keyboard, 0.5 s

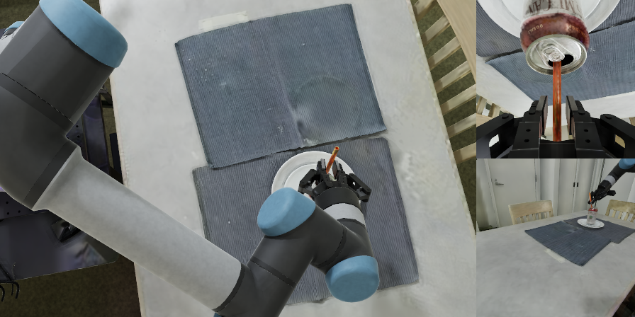R 176 951 191, 3 70 71, -99 -6 10, 19. Camera 1132, 0 98 22, 100 0 0

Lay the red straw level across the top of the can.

> r13 w4 x19
